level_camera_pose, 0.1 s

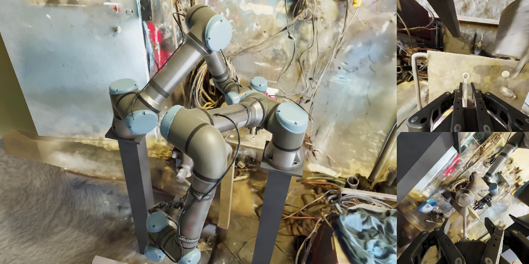R -58 1210 1007, 32 0 95, 62 -75 -21, 88. L 278 1220 1410, 2 100 7, -99 0 17, 23. Camera 1243, 0 66 76, 100 0 0
R485802502532500595562425479088 L569805602502600507401500517023

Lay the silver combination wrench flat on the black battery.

L570805602502600507401500517023
